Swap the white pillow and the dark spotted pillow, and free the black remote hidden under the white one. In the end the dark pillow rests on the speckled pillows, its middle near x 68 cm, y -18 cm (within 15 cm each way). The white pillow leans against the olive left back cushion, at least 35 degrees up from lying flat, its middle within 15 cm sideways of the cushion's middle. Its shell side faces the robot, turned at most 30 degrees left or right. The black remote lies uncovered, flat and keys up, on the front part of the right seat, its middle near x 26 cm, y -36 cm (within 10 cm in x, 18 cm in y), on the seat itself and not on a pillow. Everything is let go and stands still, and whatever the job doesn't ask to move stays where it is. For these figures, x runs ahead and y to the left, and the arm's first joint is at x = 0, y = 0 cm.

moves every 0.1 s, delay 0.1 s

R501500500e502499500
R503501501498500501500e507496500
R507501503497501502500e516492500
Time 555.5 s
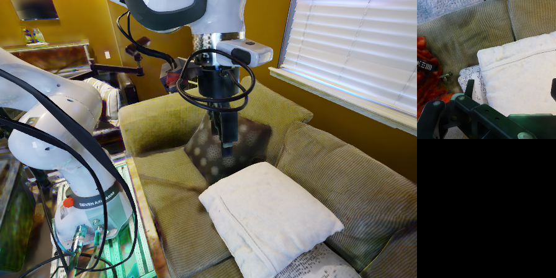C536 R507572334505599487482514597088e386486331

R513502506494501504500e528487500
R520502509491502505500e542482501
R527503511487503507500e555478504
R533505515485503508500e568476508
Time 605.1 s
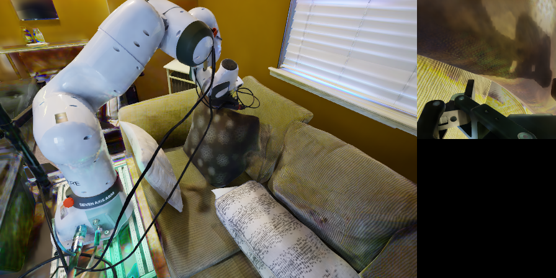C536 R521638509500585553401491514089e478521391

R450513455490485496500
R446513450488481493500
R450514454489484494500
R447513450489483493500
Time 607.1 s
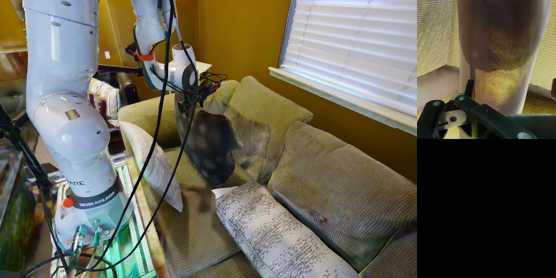C536 R482628473509596528424525440089e450489378

R458520436491485498500
R462520437491487498500
R467519438491488498500
R473517440491491499500
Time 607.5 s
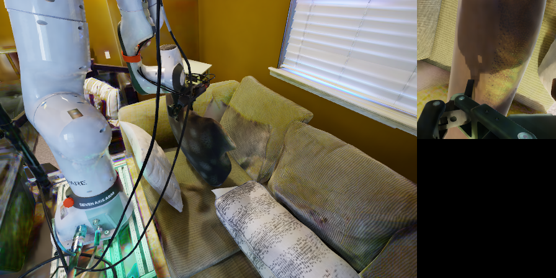C536 R471628464510596525434525429089e444485373

R477515442491495499500
R481509445492497499500
R484503448492499500500
R489492454493500500500
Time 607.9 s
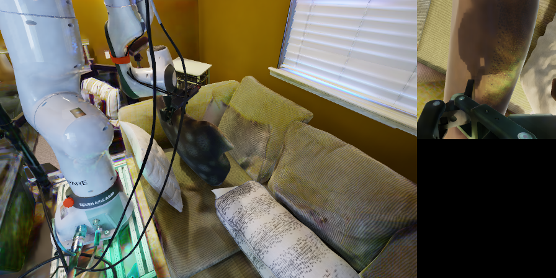C536 R464628455511597522440524423089e439482369

R493482460494501500500
R501468466495500500500
R508455471496500498500
R515446473497499497500
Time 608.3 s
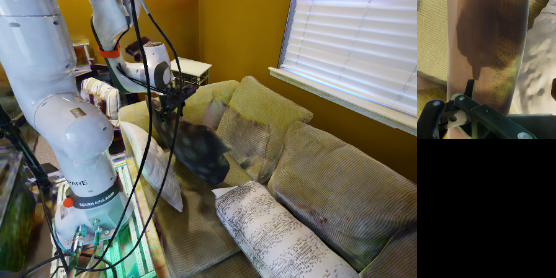C536 R462625446510598514438517424089e432479361

R518442473498498496500
R523450469499497497500
R526460465500497497500
R527469463501497498500
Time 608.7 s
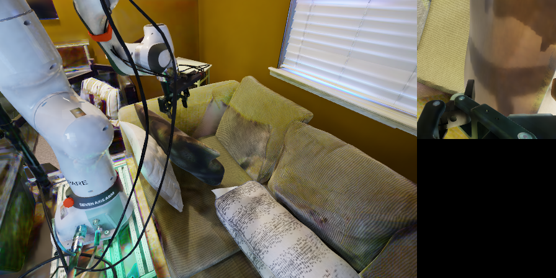C536 R470610440513599510438516424089e423476349

R519480471502497499500
R519483472502497500500
R521484471502497500500
R524483469502497499500
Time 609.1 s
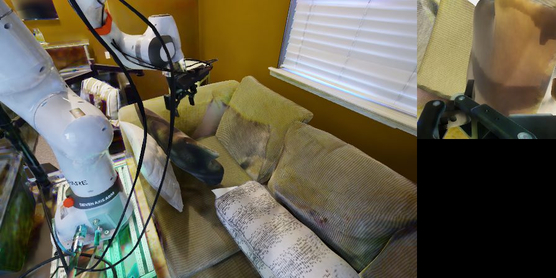C536 R478604432515598510438517423089e419476340

R520485474502497499500
R517486476502496499500
R513488479502496499500
R512489481502496499500
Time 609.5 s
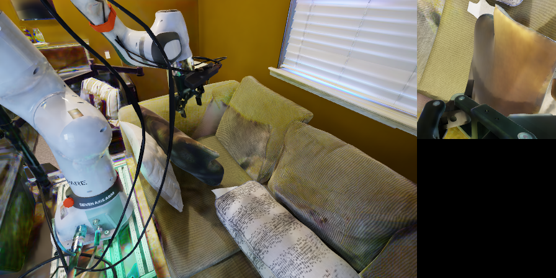C536 R486600425515598510438517423089e417476336

R510490483502496499500
R508491485501496499500
R506492487501496499500
R505493489501497499500
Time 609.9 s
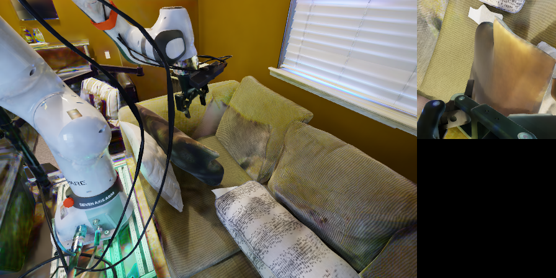C536 R490598421516598510438518423089e415477333

R505494490501497499500
R505494490501496499500
R506494490501496499500
R504494492501496499500
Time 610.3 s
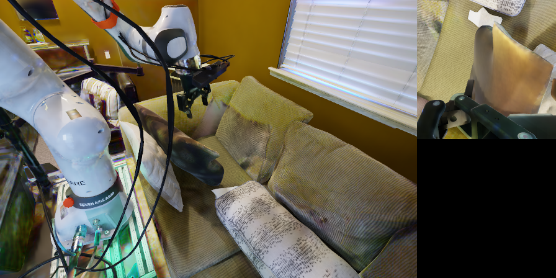C536 R492597418515598510438517423089e415477333

R502495494501496499500
R500496496501496499500
R499496496501496499500
R499496496501496499500
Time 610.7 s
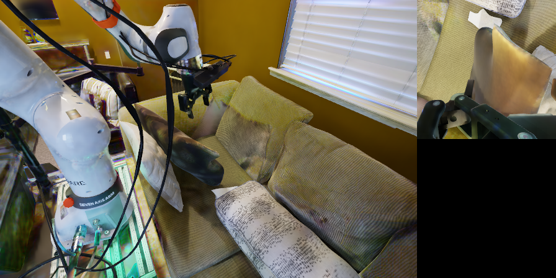C536 R493597417515598510438517423089e415477332

R499496497501497499500
R499497497501497499500
R498498497
R498500498
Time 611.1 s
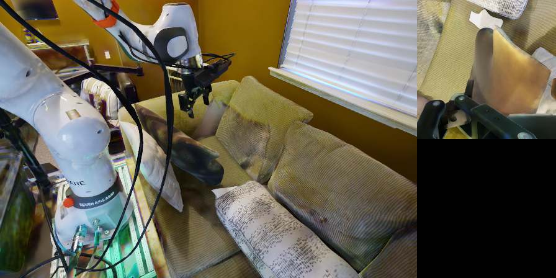C536 R493596417516598511441518421089e414477331

hold
hold
R500501502
R500501503
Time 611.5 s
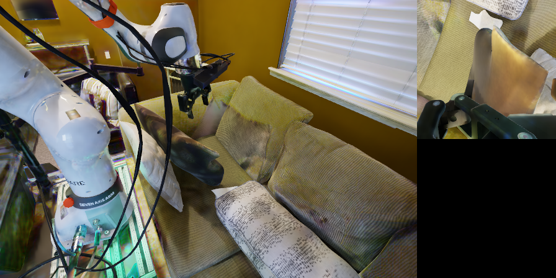C536 R492596416516598511442518421089e413478330

R500500503
R501500503
R501500503
R501500502
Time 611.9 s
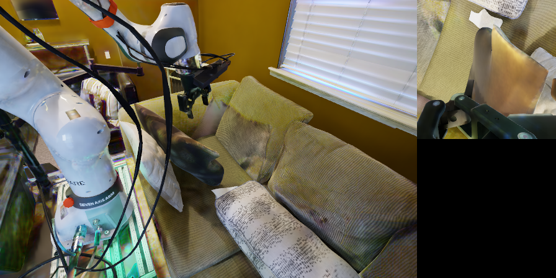C536 R492596416516598511441518421089e413478330

R501500502
R501500502
R501501502
R501501502
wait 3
R495514497502500500500
R489527494503500499500
R489526492
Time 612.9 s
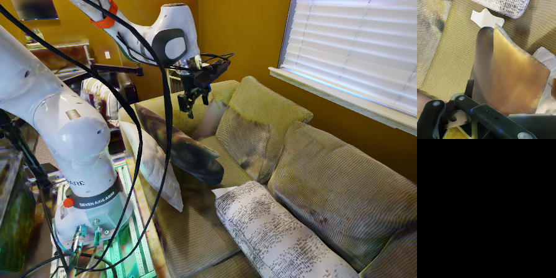C536 R492597417516598513441520421089e413477331

R485533489503500499500
R483535489504500499500
R486527491504500499500
R483531490504499500500
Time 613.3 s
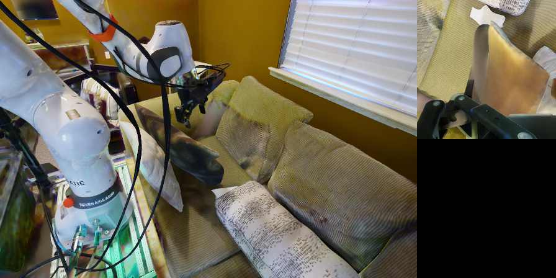C536 R489606414518597516442523422089e415477333

R482534490504499500500
R485527492503499500500
R485531493504499500500
R486534496505499499500
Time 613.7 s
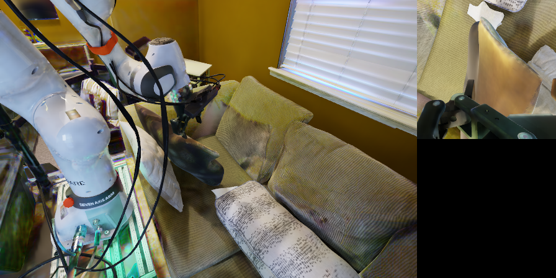C536 R486615412519596519442527423089e419476337

R490536500505499499500
R493538503506499498500e545504551
R495536505506500499500e541507557
R497533507506501500500e541509552
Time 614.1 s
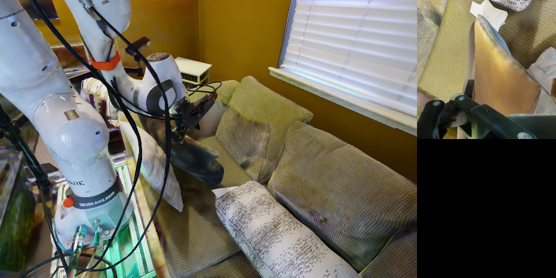C536 R485623411522595523445531422089e428476345

R496529509505501500500e542511544
R496522509504500500500e536510530
R497519507503499500500e535510523
R498516506503499500500
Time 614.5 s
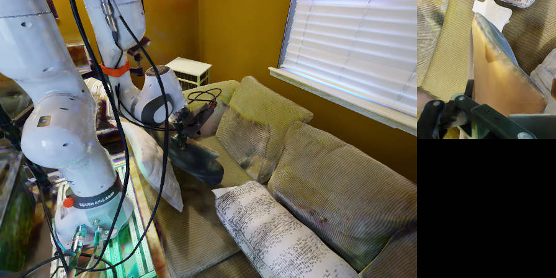C536 R485630413523594527444535425089e436478356

R500513506
R501512506
R500512507502499500500
R500512508
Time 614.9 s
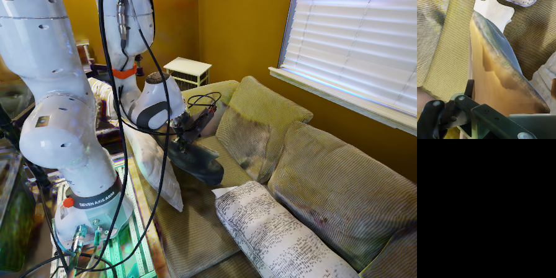C536 R486633413524593529444537426089e444481360

R498509507
R497507506501498500460
R498504505500499500460
R498502504500499500460
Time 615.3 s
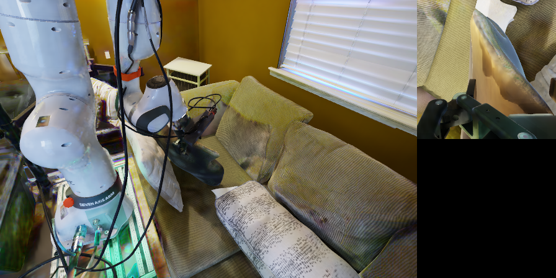C536 R486635414524592530445539426081e449483362

R498502504500499500460
R498502504500499500460
R497502504500499500460
R495504501499499502460
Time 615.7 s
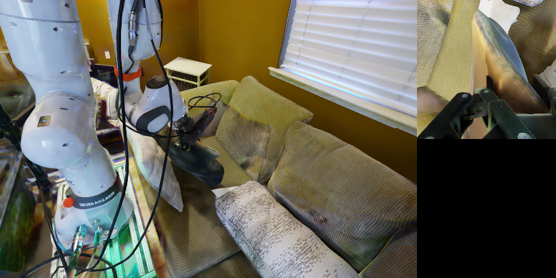C536 R487635415525592531445540426048e449483362

R495504501499499502460
R494504501499499502460
R494505500499499502460
R494505500
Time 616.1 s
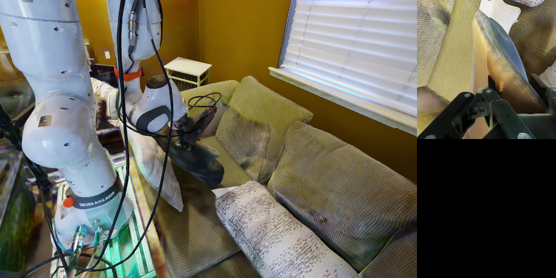C536 R487635415525592531446540426045e449483362

R494505500
R494505500
R494505500
R494505500
R494505500
R494505500
R494505500
R494505500
R494505500
R494505500
R494505500
R499491510497500504490
R504477519496501505490
R508464528495501507490
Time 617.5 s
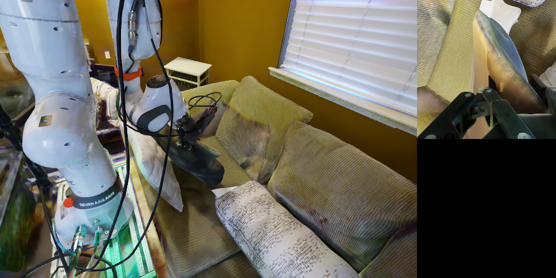C536 R488634416525592531445539426044e448482362

R509453531494501506490
R511448527492502505490e448485464
R514441528492503505490e453487464
R515431535494504506490e457488462
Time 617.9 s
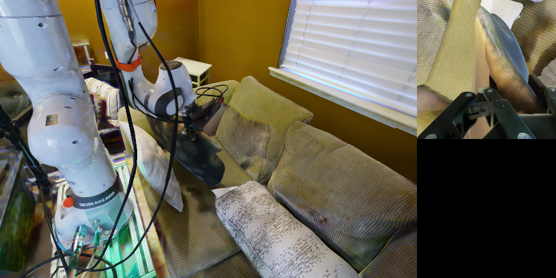C536 R491628423519595525443532424042e439479357

R511437531497503505490
R512437529499502503490
R515442524499503503490
R519441525498504503490
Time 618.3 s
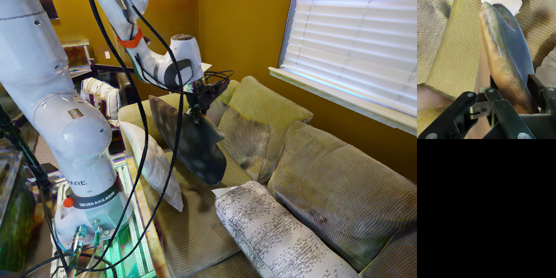C536 R494615433513597519441523423040e432477352

R522438528498505504490
R523435531498505504490
R518448523499505502490
R513463514501505500490
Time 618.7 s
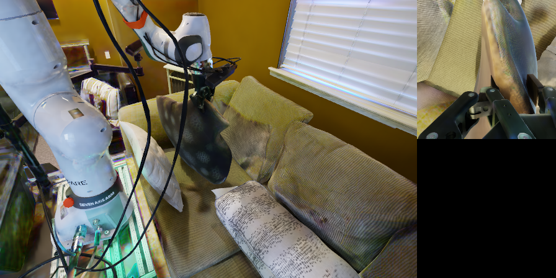C536 R498602441509599514439516422038e431477351

R508477506501505500490
R505485502501505499490
R505486501501504499490
R505486501501504499490
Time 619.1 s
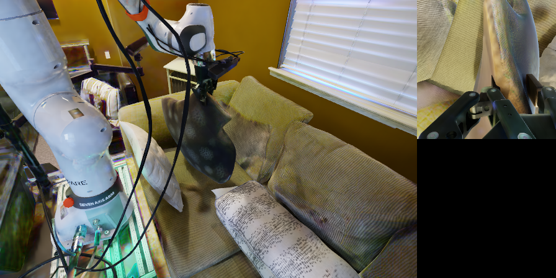C536 R499598443508599513438515423036e431477352

R505486501501503499490
R505487500501502499490
R503490499
R502493497
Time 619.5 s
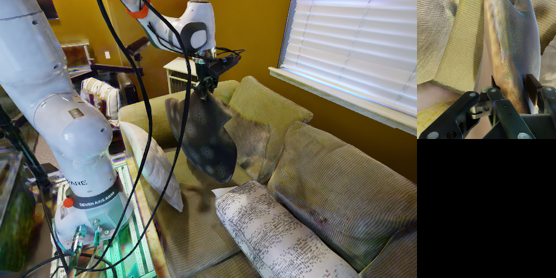C536 R500596444508599514436516425036e431477351

R500496496
R499499496
R499501497
R499502497
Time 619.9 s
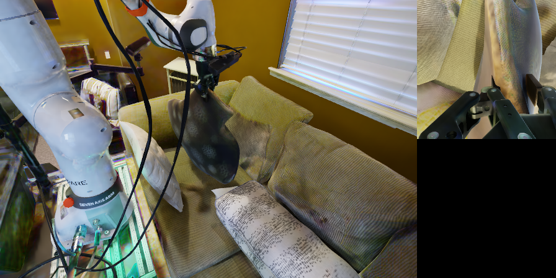C536 R501594444509599514436516425036e431477350

R499503497
R499503497
R498484505498508502490
R497465514495515504490
R497446523493521505490
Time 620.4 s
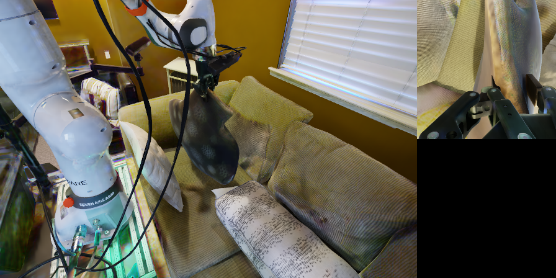C536 R500593443508599513433515428036e430477350

R499434531493523506490
R503430532493524506490
R506432529493525507490
R510441524496525503490
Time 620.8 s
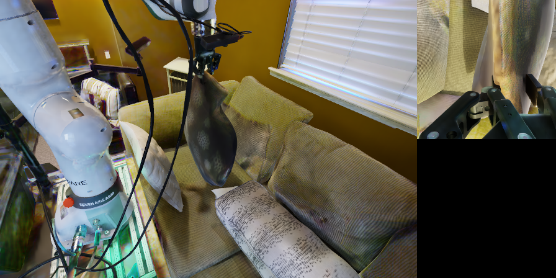C536 R498574448504600504417506445035e429477350

R513450522498525498490
R515458517500525494490
R516461512500524492490
R517460505500524490490
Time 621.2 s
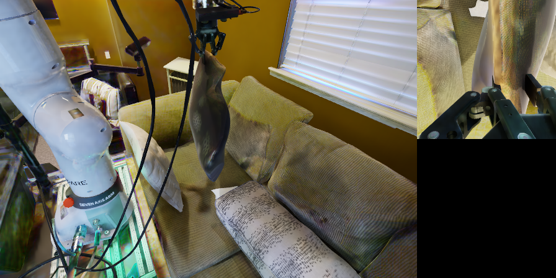C536 R501557451507600501405507469035e429477350

R517458499501524489490
R518457494501524489490
R518457491502524489490
R520460488501523488490
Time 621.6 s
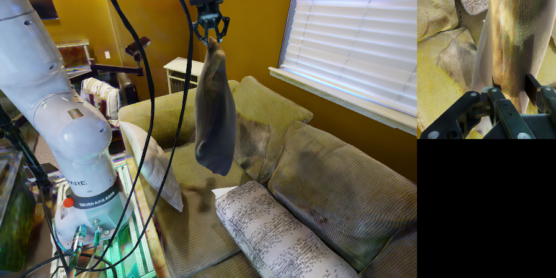C536 R506546448518598499402518494035e427476349

R522463486500522486490
R524467483497519483490
R526470481495517481490
R528473478494516479490
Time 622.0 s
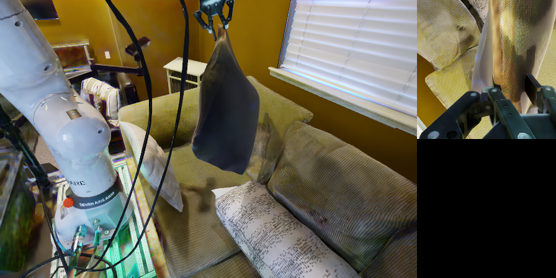C536 R512535441532595493407532517035e424476346

R530475476493515479490
R522483485495510485490
R522486482494509485490
R524487479493510483490
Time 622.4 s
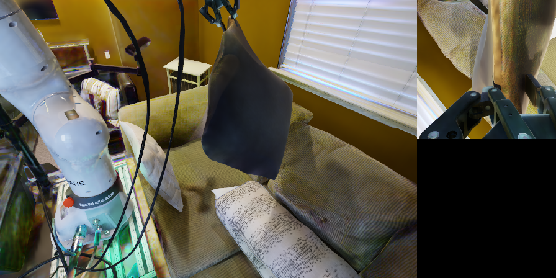C536 R519527433547587481418550529035e422476345

R528488472492512480490
R531490468491513478490
R531496466491509480490
R531500465490505482490
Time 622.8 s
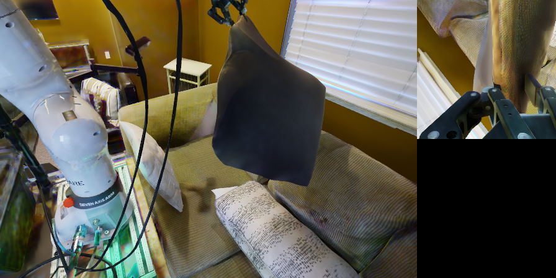C536 R527524423558575468434566536035e421476345

R531503465490502483490
R524503476492499487490
R524506478492498487490
R525508477492497487490
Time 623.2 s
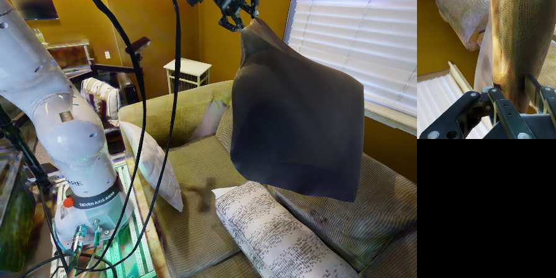C536 R535525411565564458446577534035e420476343

R529510473491497486490e500500493
R525508479492497489490e501500494
R523515481492497489490
R520521484491497487490
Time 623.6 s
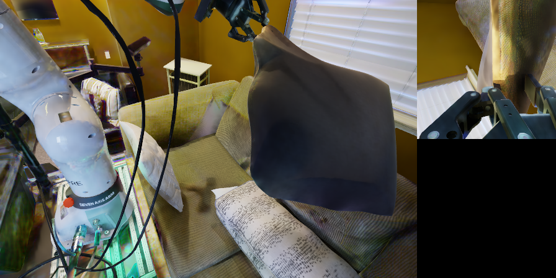C536 R542529402570553453456585530035e419476342

R519523486491497486490
R512532494492496489490
R506539504493496492490
R503538511494496495490
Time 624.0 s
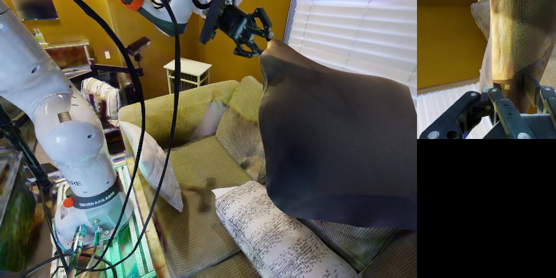C536 R545537395575542449466591525035e420476342

R500539517494496495490
R499540520494496495490
R499537521494496495490
R497538522494497495490
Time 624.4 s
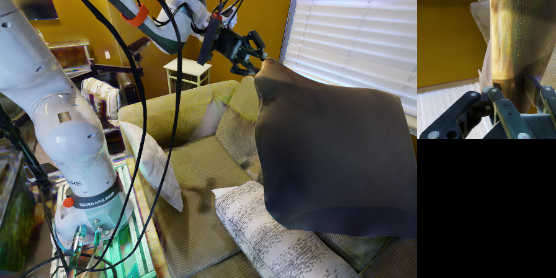C536 R544550397577539449469592523035e423476346

R496538523494497495490
R496534521494498495490
R494534522494498495490
R493535523494498495490
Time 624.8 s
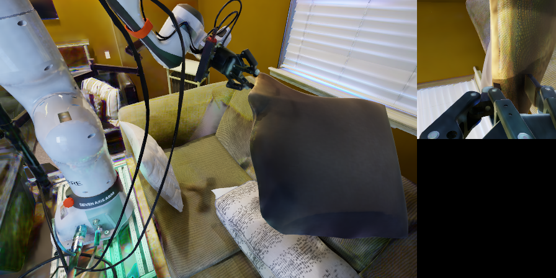C536 R541563401578537450470593522035e428477351

R493530522494498495490
R492532523493498495490
R491533524493499495490
R493529524494499495490
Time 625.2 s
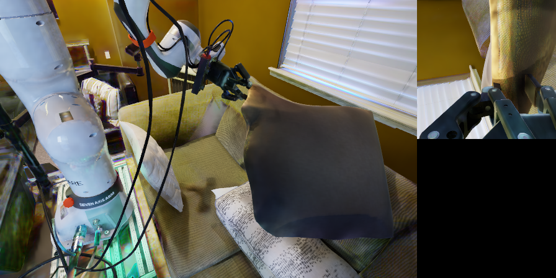C536 R538574405579535450472594521035e434478358

R493532526494499495490
R493534527494499495490
R494531525494499495490
R494534524493499495490
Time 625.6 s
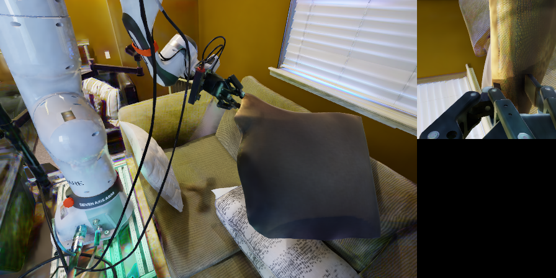C536 R534584410580533449474594520035e441481365

R493538523493500496490
R493538522494500497490
R492545522494500498490
R490552521494500499490
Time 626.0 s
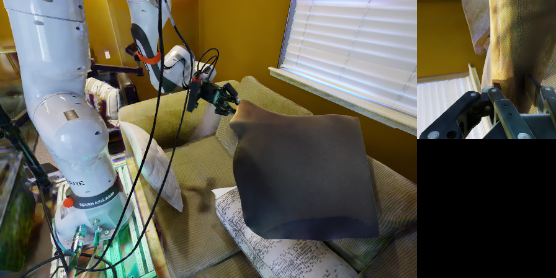C536 R532592413581528448479596518035e447486373

R490551519494500500490
R490556516494501500490
R490560514494501500490
R491558513494501501490
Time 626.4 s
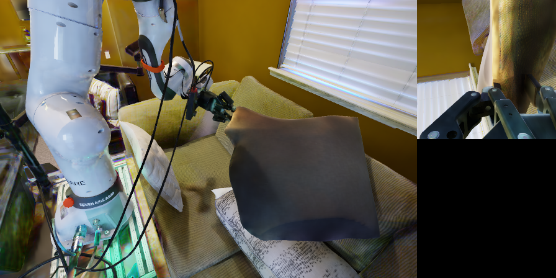C536 R529602417581524446483597517034e452493382

R492563511493501502490
R493566509493502502490
R495561506493501503490
R496564504493502503490
